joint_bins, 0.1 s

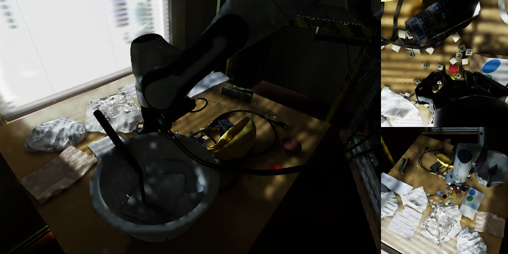R joints 5 54 -8 -83 8 135 20, 714 -13 14, -1 -1 -100, 42 91 -1, 48. Camera 466 484 534, 20 -74 -64, -96 -28 2

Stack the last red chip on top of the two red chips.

128 128 128 127 128 128 128 139
